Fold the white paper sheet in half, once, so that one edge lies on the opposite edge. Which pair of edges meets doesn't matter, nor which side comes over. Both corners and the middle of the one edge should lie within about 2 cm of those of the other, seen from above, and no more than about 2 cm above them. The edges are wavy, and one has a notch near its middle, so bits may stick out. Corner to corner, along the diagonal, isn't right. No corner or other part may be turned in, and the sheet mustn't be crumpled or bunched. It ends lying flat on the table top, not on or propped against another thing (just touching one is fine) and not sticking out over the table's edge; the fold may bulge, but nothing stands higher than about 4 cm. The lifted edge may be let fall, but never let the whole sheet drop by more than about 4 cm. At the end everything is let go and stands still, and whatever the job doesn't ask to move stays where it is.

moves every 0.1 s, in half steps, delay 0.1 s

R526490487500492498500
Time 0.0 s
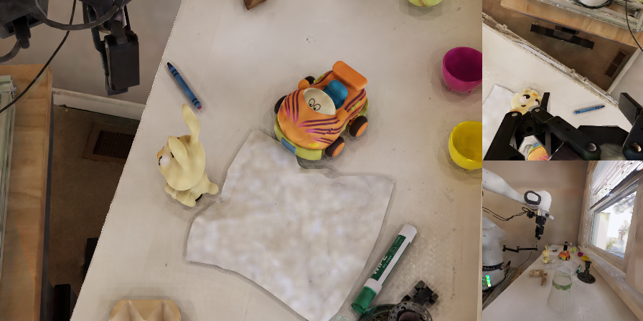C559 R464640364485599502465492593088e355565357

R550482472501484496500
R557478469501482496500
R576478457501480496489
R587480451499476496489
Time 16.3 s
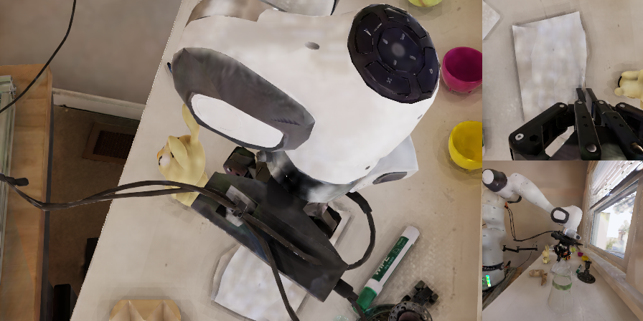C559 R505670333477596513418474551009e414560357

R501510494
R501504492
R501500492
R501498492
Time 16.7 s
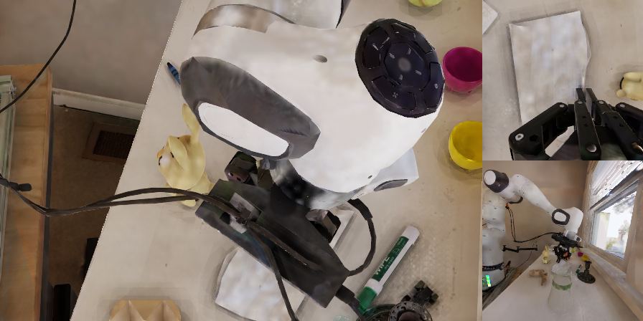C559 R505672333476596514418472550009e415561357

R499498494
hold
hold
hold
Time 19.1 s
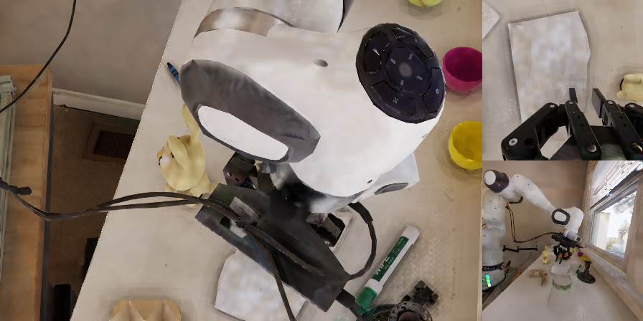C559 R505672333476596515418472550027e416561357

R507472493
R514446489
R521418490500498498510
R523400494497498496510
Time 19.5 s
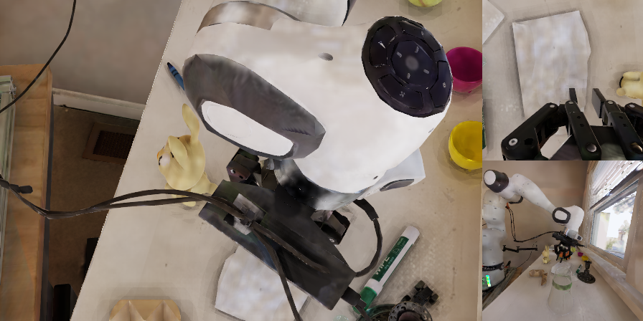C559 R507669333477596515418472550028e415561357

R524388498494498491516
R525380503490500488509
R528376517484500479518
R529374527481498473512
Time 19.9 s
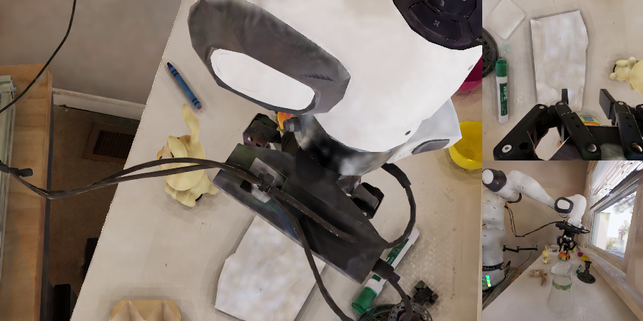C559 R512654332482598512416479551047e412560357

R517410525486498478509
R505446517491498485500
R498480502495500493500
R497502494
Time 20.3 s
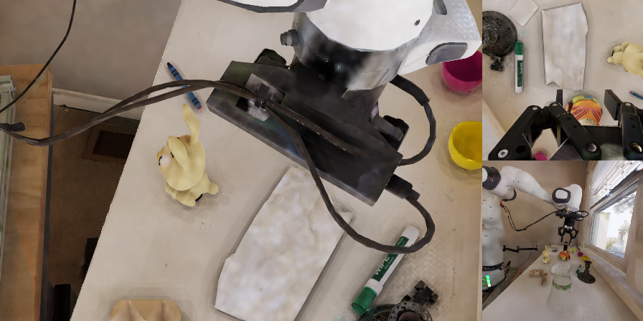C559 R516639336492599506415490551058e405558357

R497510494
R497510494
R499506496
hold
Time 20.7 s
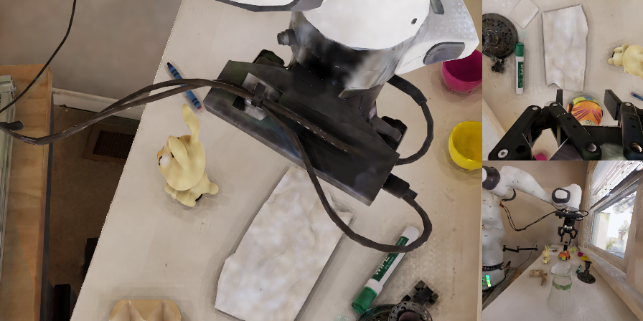C559 R515640335492600505415490551058e404558357

hold
hold
R498496500
R498498500
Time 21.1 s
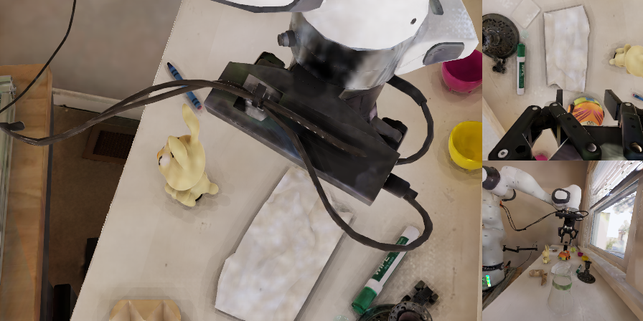C559 R516640335492600504415491551058e404558357

hold
hold
hold
hold
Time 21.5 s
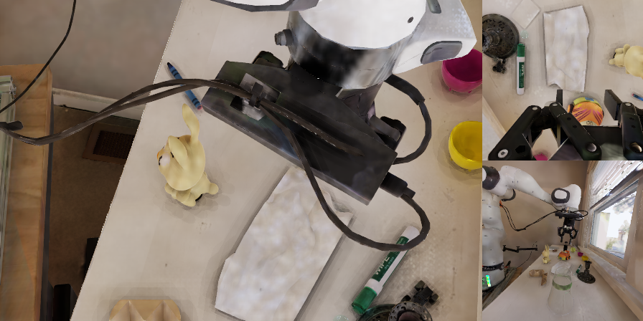C559 R515640335493600505415492551058e404558357

hold
hold
hold
hold
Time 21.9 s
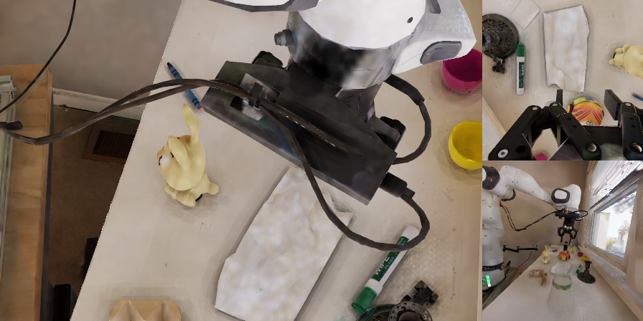C559 R515640335493600505415491551058e403558357

hold
hold
hold
hold
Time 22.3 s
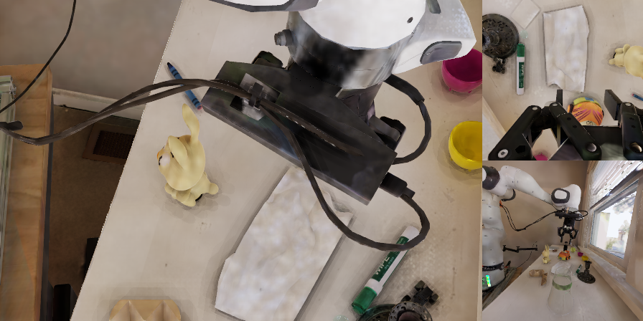C559 R515640335493600505415491551058e403558357

hold
hold
hold
hold
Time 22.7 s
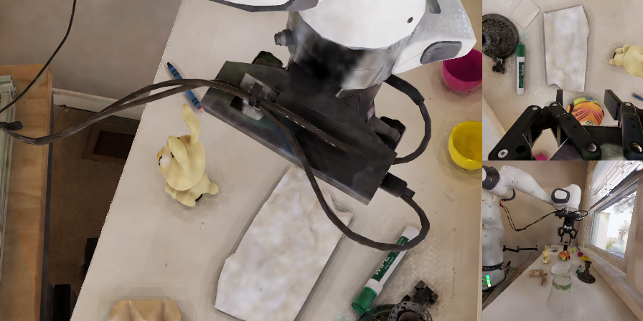C559 R515640335493600505415491551058e403558357

done
